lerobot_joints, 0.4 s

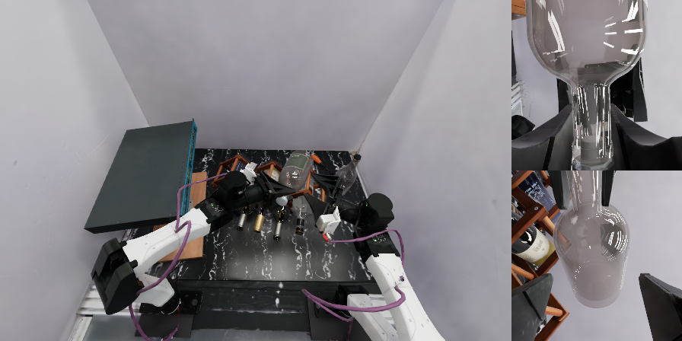R joints 2 51 41 9 -61 -77, 287 -159 336, 46 89 -2, 19 -7 98, 88. L joints -45 84 67 9 19 -91, 264 -84 337, 44 -89 -13, 14 -8 99, 30. Camera -83 27 875, 63 -1 -78, 2 -100 3
{"right_j1.pos": 2.1, "right_j2.pos": 50.6, "right_j3.pos": 41.1, "right_j4.pos": 9.2, "right_j5.pos": -60.5, "right_j6.pos": -77.3, "right_grip.pos": 100, "left_j1.pos": -44.8, "left_j2.pos": 83.8, "left_j3.pos": 66.8, "left_j4.pos": 8.8, "left_j5.pos": 18.8, "left_j6.pos": -91.4, "left_grip.pos": 34}

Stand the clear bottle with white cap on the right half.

{"right_j1.pos": 2.1, "right_j2.pos": 50.7, "right_j3.pos": 41.1, "right_j4.pos": 9.8, "right_j5.pos": -61.1, "right_j6.pos": -77.1, "right_grip.pos": 100, "left_j1.pos": -44.8, "left_j2.pos": 83.6, "left_j3.pos": 66.4, "left_j4.pos": 12.2, "left_j5.pos": 18.5, "left_j6.pos": -91.8, "left_grip.pos": 15}
